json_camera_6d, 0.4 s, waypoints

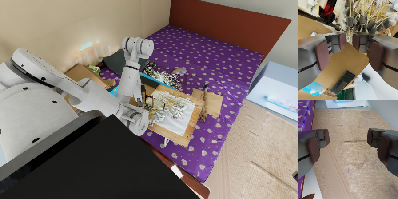R 817 425 720, 53 5 84, 69 56 -47, 101. L -53 38 986, 10 64 76, 4 76 -65, 26. Base. Head 45 50. Camera 819, 0 -65 -76
{"right": {"position": [0.817, 0.425, 0.720], "rotation": [0.493, -0.830, -0.261, 0.687, 0.555, -0.468], "gripper": 0.101}, "left": {"position": [-0.053, 0.038, 0.986], "rotation": [0.994, -0.097, -0.053, 0.039, 0.759, -0.649], "gripper": 0.026}, "base": [0.000, 0.000, 0.000], "head": [0.778, 0.870]}

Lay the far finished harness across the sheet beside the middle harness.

{"right": {"position": [0.817, 0.424, 0.720], "rotation": [0.492, -0.830, -0.262, 0.687, 0.555, -0.469], "gripper": 0.101}, "left": {"position": [-0.053, 0.039, 0.988], "rotation": [0.994, -0.096, -0.053, 0.039, 0.760, -0.649], "gripper": 0.019}, "base": [0.000, 0.000, 0.000], "head": [0.776, 0.870]}
